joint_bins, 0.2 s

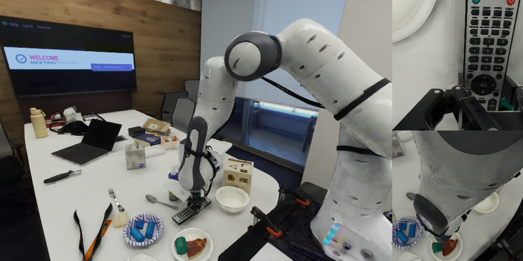R joints 31 51 -11 -124 14 171 96, 486 129 26, 1 -10 -100, 100 5 1, 49. Camera -35 584 637, 71 -63 -33, -66 -75 2

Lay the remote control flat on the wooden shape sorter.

132 120 125 122 128 125 129 25
